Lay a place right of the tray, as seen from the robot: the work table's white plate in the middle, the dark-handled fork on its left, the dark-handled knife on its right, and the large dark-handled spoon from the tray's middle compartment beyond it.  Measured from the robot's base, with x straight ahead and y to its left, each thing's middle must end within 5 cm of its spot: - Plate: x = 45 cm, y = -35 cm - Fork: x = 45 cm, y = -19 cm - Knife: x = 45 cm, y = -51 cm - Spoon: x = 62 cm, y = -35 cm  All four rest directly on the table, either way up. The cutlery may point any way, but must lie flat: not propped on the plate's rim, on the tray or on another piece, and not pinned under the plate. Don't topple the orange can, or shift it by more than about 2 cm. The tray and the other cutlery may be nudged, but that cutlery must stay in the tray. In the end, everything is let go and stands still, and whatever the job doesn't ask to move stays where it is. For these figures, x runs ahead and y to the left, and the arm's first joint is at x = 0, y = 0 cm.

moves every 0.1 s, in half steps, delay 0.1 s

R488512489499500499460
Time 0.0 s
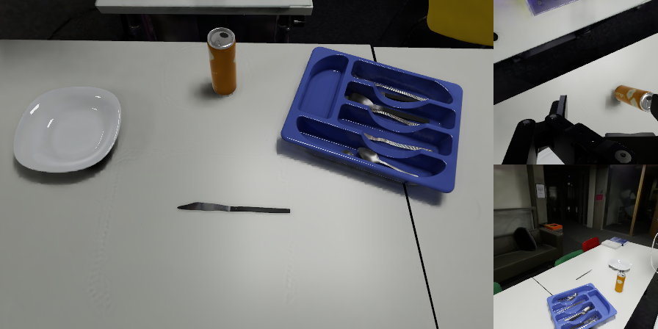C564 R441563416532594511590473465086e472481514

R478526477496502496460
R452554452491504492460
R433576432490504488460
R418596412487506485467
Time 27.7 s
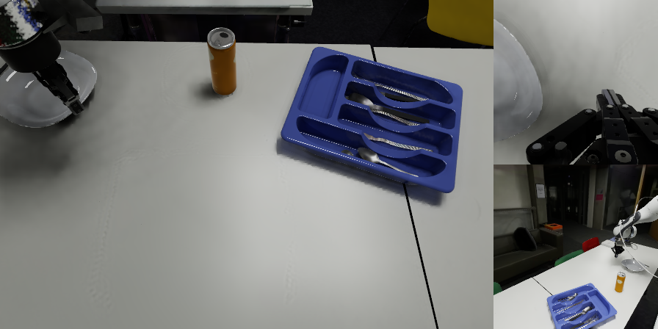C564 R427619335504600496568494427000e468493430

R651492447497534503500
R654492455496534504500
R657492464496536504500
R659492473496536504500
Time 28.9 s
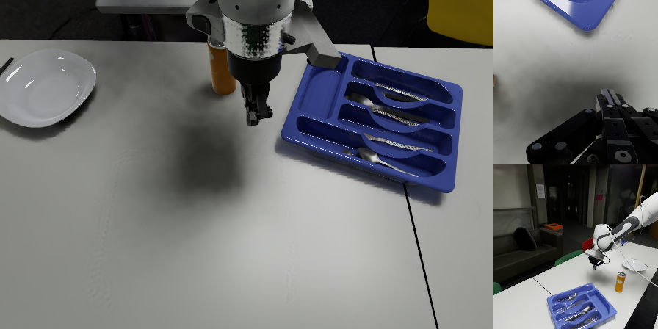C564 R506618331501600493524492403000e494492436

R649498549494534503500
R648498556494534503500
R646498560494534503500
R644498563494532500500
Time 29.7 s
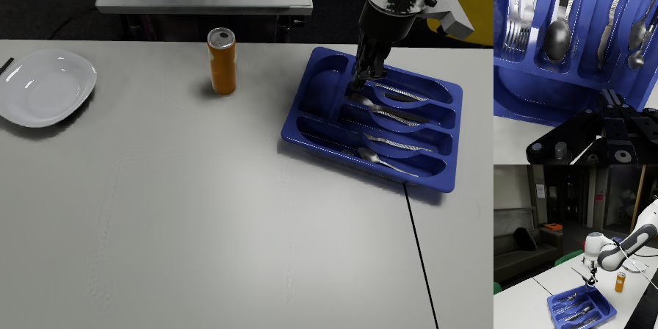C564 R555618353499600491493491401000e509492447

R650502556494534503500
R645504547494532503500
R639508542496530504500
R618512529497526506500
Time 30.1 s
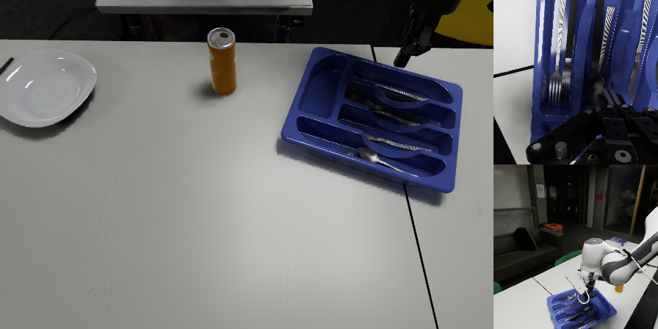C564 R577617366499599490478490403000e515493453

R603512519496522507500
R578512507497518506500
R559512498497514506500e554540512
R536510490497510506500e544534508
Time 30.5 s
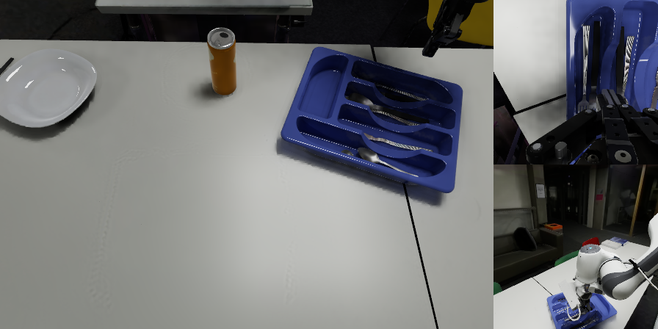C564 R592618372498599490469490406000e522496455

R524510486497508503500
R519510488497506503500
R515510487
R515508487
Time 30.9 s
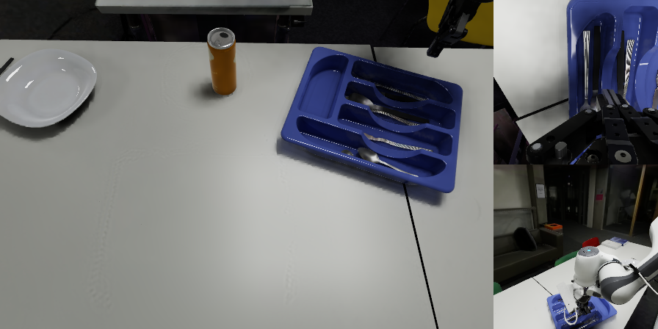C564 R594618372496599488467488406000e525498457

R517508488
R515508492
R511506494
R506504497
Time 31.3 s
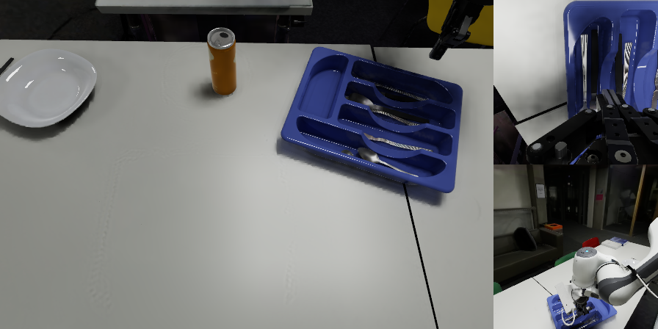C564 R595619371496599488465487407000e526499457

hold
hold
R497496503
R497496503
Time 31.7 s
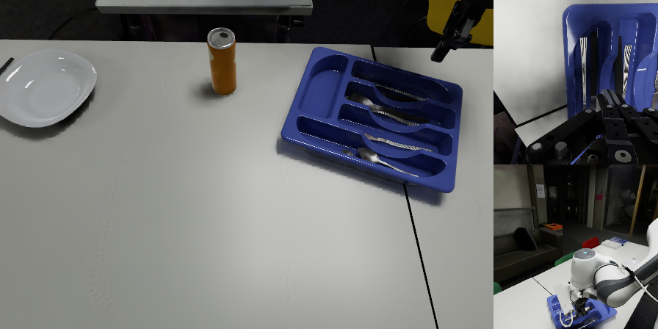C564 R596619370495599488465487407000e527501456

R499498504
R499498504
R499498504
R497498503
R497498503
R497498503
R497498503
R497498503
R497498503
R497498503
R497498503
R497498503
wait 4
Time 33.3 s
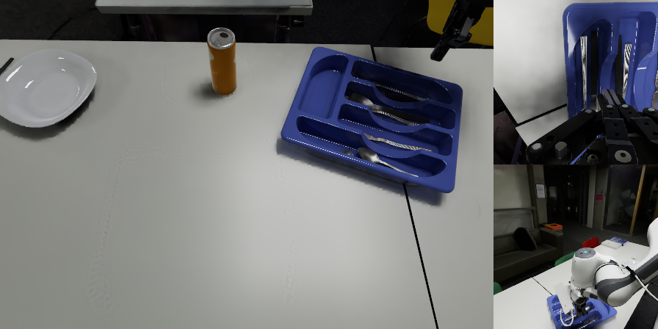C564 R595619371495599488465487407000e527500456

hold
hold
R493520499500498500519
R484540496500498500519
R470576494500498500516
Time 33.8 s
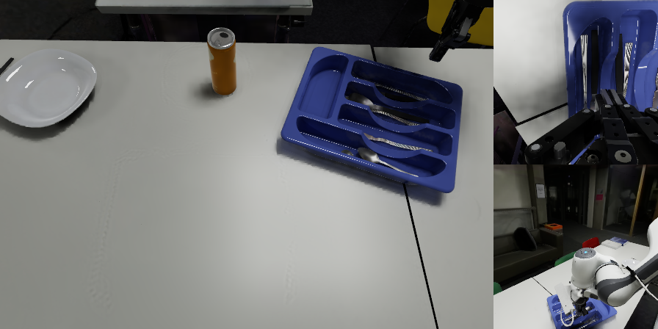C564 R595620371495599489465487407008e527500456

R463604487500498497506
R467614480e539548485
R472614477e542556484
R488598475496496499500
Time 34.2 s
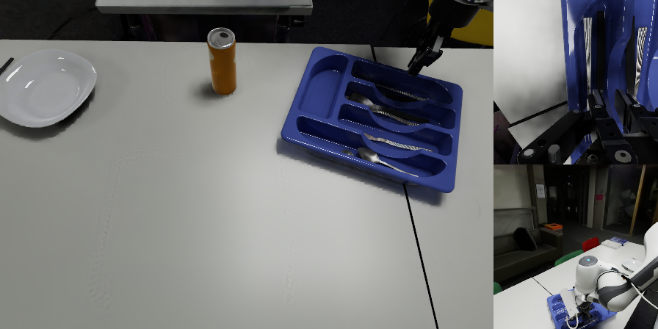C564 R588631372495599491464490407019e529503455

R499584475493496499500
R508568474493496499500
R515558475493496499500
R518542478494496497500
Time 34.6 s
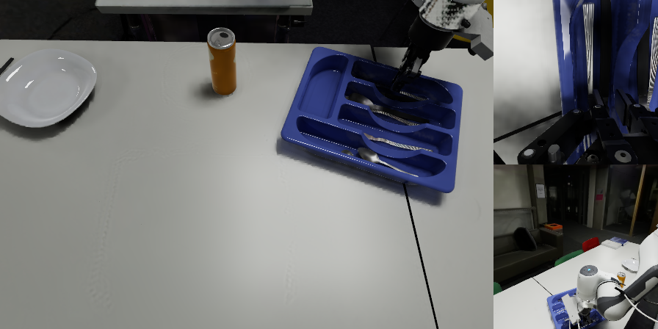C564 R585643372494599491463489408019e533508454

R519528477494496497500
R518520478497496497500
R516514477497496497500
R515514478497496497500
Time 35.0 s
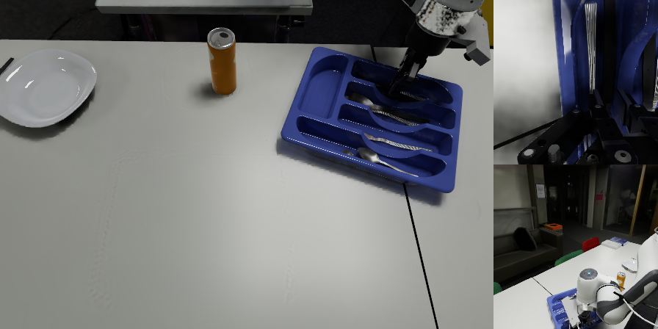C564 R586645371494599490464489408019e534510453

R513514480497496497500
R511516483
R509512487
R505508491
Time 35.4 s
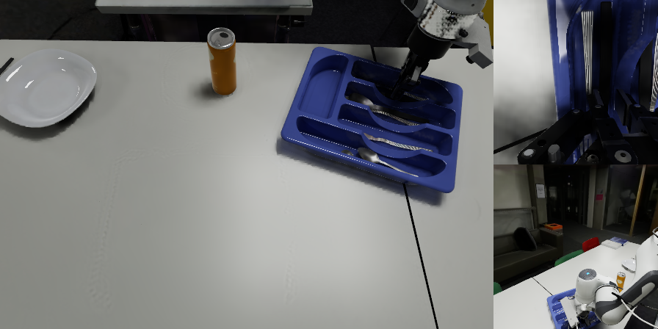C564 R587646369495599489465488407019e535511452

R503502497
hold
hold
R500498503
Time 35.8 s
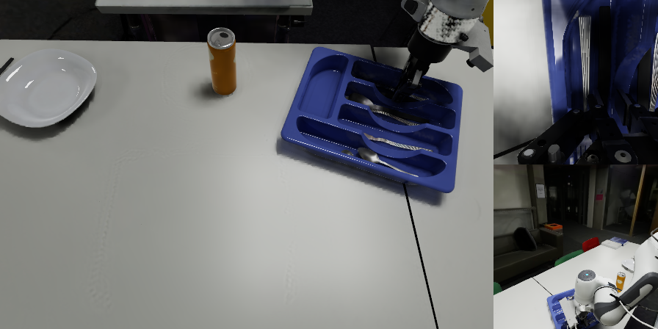C564 R588647368495599489465488407019e535513452

R499498501
R499498501
R499498501
R499498501
R499498501
R499498501
R499498501
R499498501
R499498501
R499498501
R499498501
R499498501
R499498501500500500507
R499498501500500500507
R497498503500500500505
R499500504
R499500504
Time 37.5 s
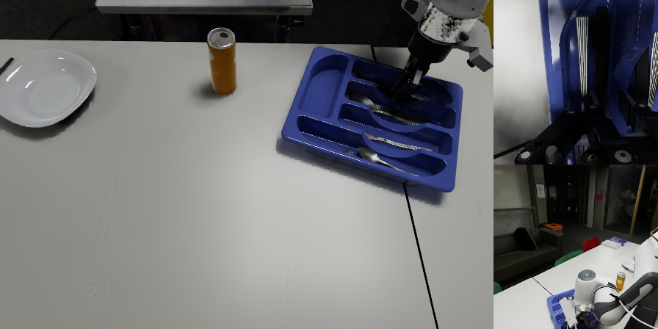C564 R588647368496599489465488407026e535513452

R499502504
R497504503e509506511
R499508501e512508511
R497510500
R497514497
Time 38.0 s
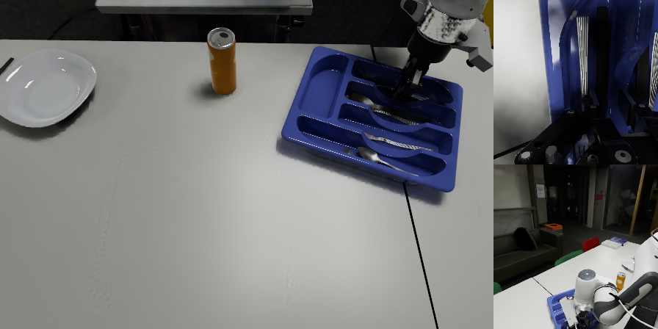C564 R588647368497599489465489407026e535513452

R496514496
R496514496
R496514496
R496514496
R496514496
R497514497
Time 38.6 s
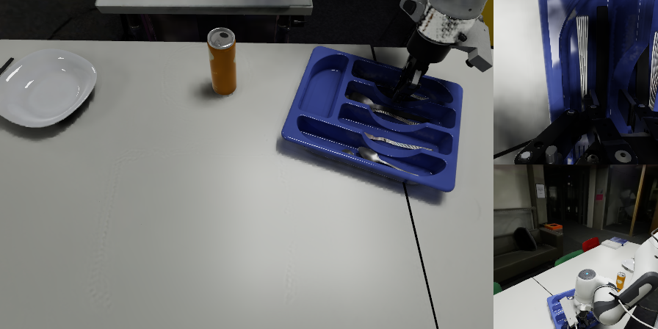C564 R588647368497599489465489407026e536513452

R500512497
R503508500
R504508498
R504508498500500500474
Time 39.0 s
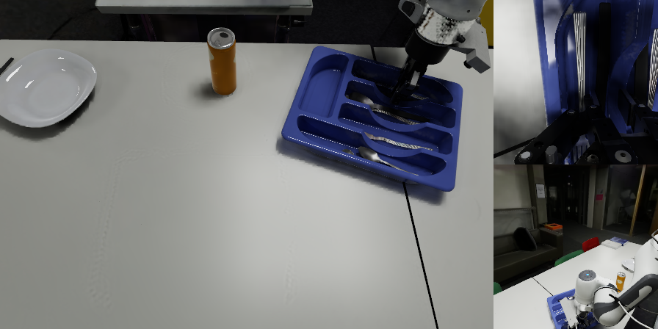C564 R587648368496599489465488407026e536514453

R503508500500500500474
R501508499500500500477
R497510494501500501487
R496510493501500501489
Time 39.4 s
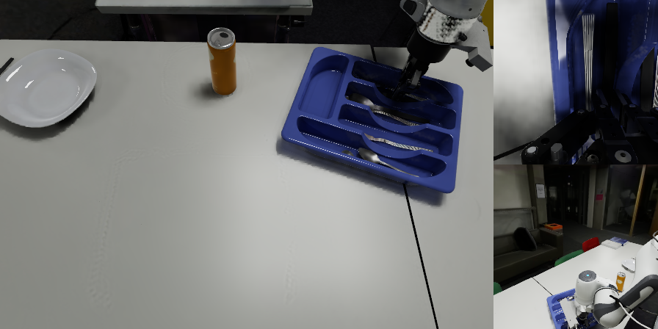C564 R588648369496599488465488407011e537514453

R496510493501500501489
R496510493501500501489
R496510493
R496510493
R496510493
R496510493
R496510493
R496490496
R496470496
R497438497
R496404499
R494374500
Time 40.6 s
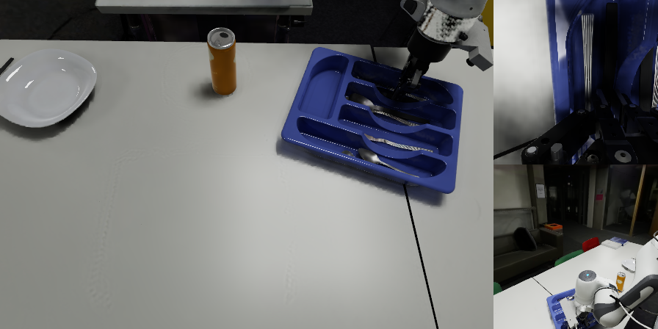C564 R588646368496599488466487407011e536513454

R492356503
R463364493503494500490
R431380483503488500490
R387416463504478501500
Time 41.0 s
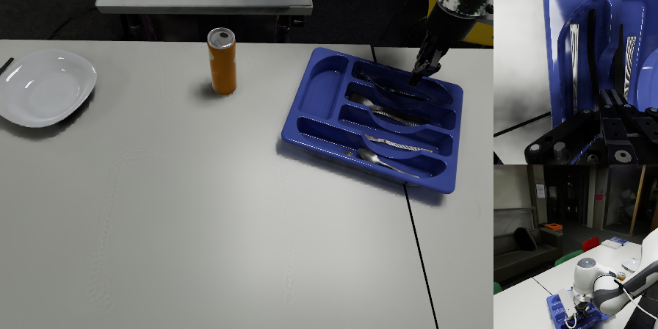C564 R588631366496599487468486406002e532506456

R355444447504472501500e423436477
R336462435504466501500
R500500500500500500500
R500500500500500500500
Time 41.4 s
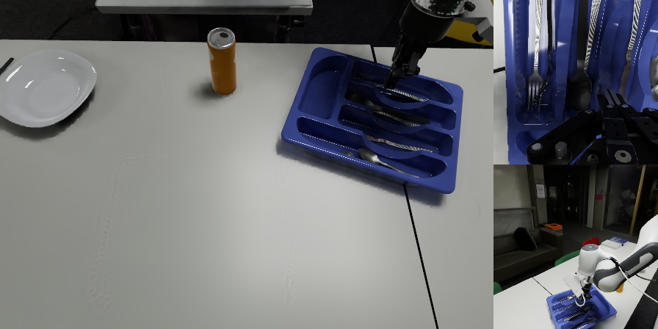C564 R569625356496599488479487403000e525500454

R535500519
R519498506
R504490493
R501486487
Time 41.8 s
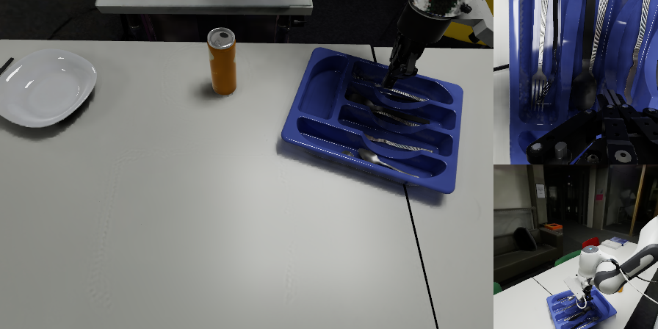C564 R572627359495599488480488403000e526500454

R502484486
R502484486
R501486490
R500488494
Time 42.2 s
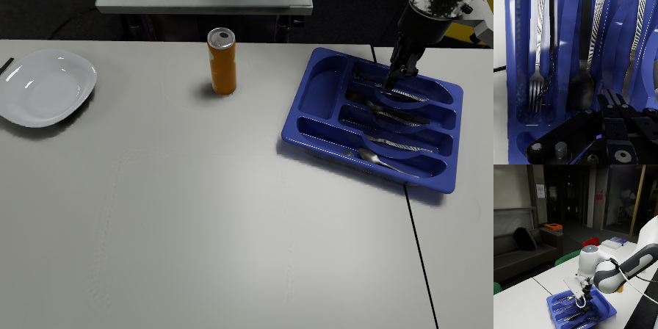C564 R572626358496599488479487403000e526500454

R500492500
R502494504
R502496507
R500496506
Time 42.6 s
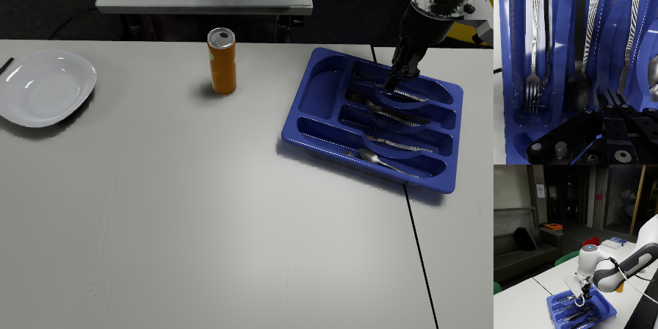C564 R572626357496599487478487403000e525500453

R497496506
R496498504
R496500504
R495502506
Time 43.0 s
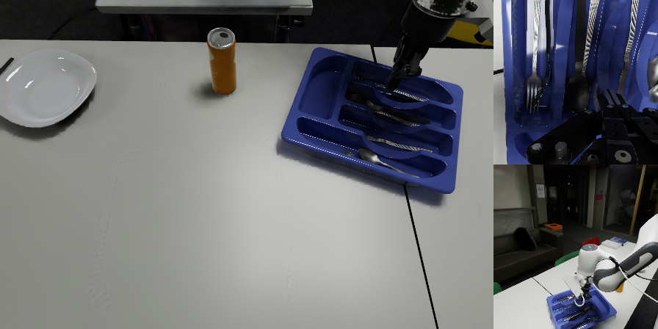C564 R572625357496599487479487403000e525500453

R495502506
R497502506
hold
hold
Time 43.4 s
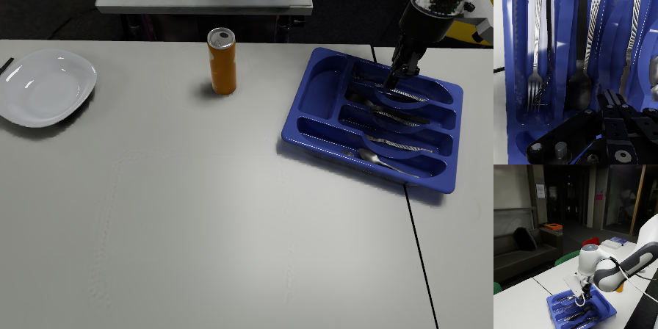C564 R572625357496599488478487403000e525500453

hold
hold
hold
R519504509504502498515
R536508520506506497515
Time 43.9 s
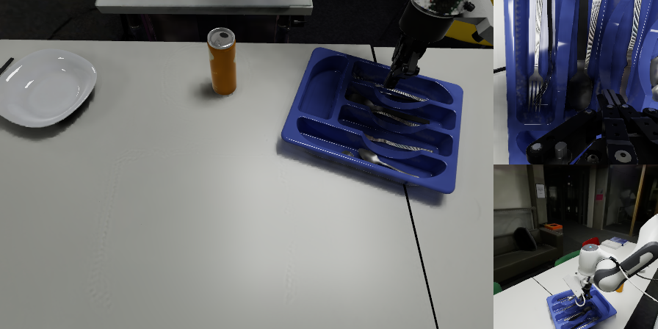C564 R572625358496599488479487403002e525500453

R563516535513512495512
R582520544517516494500
R588530541518518492500
R585544533517516494500
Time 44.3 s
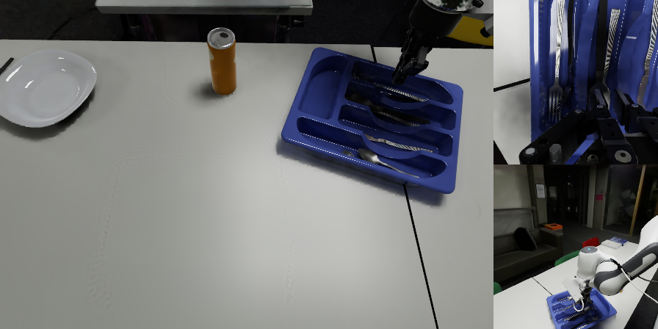C564 R579626364498600493474492404015e526500454

R563560515511514497500
R545572501510510498500
R528580491506508500500
R521582484504506498500
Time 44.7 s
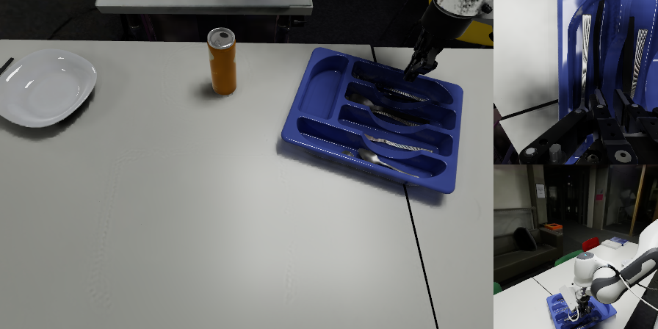C564 R587632369500600498470498405015e529504453

R518574481
R519566480
R519550480
R519534482
